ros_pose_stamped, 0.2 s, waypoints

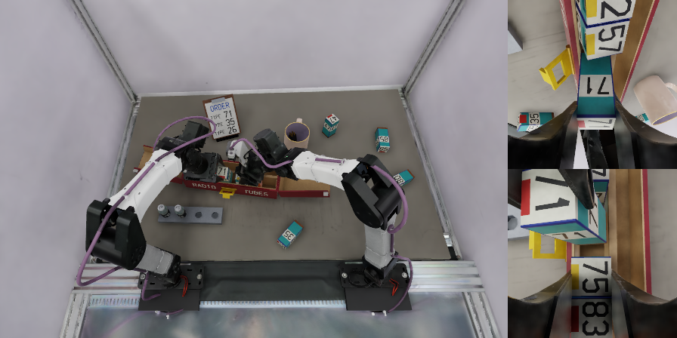R 307 89 87, 13 79 -60, 99 -17 0, 35. L 295 157 137, 27 -15 -95, 94 -14 29, 36. Camera -157 10 965, 49 4 -87, 0 -100 -5
right_pose: {position: {x: 0.3066, y: 0.0892, z: 0.0871}, orientation: {x: -0.685, y: -0.576, z: -0.340, w: 0.289}}
right_gripper: {position: 0.0352}
left_pose: {position: {x: 0.2953, y: 0.1569, z: 0.1369}, orientation: {x: 0.754, y: 0.638, z: 0.059, w: 0.146}}
left_gripper: {position: 0.0356}

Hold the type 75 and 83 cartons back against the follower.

right_pose: {position: {x: 0.3065, y: 0.0895, z: 0.0870}, orientation: {x: -0.683, y: -0.575, z: -0.344, w: 0.291}}
right_gripper: {position: 0.0245}
left_pose: {position: {x: 0.3053, y: 0.1569, z: 0.1169}, orientation: {x: 0.762, y: 0.646, z: -0.028, w: 0.042}}
left_gripper: {position: 0.0239}
